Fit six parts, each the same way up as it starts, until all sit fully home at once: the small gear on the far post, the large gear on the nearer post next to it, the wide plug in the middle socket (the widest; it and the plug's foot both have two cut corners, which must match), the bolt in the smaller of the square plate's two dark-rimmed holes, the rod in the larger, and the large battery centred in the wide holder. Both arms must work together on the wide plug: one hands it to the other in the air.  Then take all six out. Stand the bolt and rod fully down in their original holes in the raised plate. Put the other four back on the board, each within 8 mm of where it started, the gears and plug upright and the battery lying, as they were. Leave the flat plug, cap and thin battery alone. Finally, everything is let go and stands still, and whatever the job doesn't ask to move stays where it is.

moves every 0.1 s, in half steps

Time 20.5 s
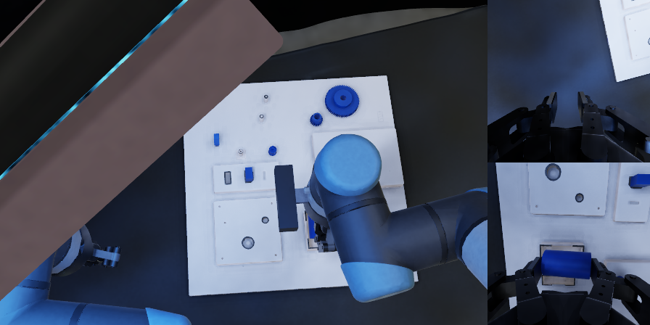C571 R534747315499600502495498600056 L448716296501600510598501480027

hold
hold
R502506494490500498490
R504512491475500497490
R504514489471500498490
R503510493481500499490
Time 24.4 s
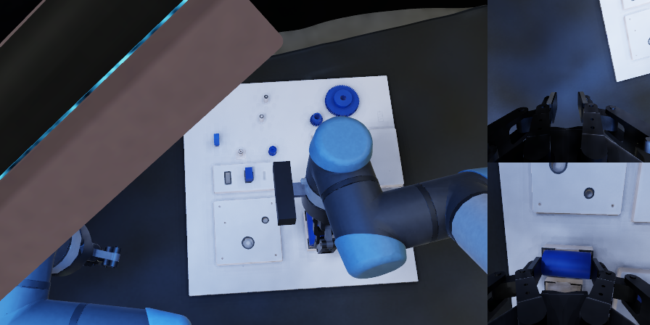C571 R535753314501599488494512599056 L448716296501600510598501480027

R501502498500502500514
R501502498500502500514
R500488500500500500514
R500474500500500500510
R503448503500500500460
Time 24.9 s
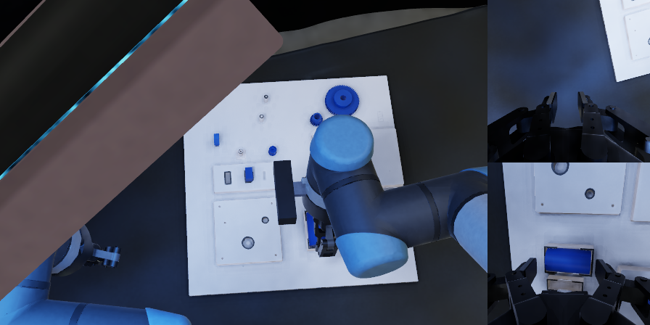C571 R535751313501599487495513599069 L448716296501600510598501480027

R503430508500500500460
R513440533504500501460
R524462554506500500475
R541488588510502502491
R553494608511502500500
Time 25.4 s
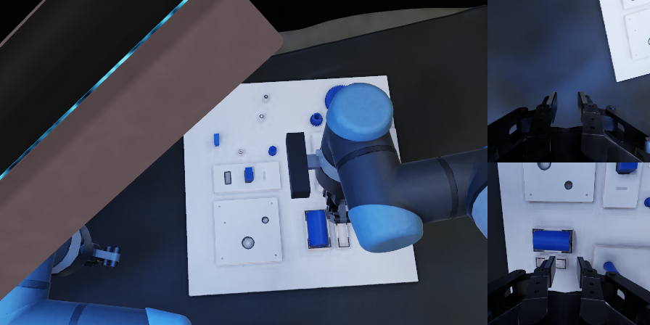C571 R539742321500599490495510599027 L448716296501600510598501480027

R560500623513502501500
R561500626511502500500
R557502616511502500500
R552502605511502500500
R535516571508500501500
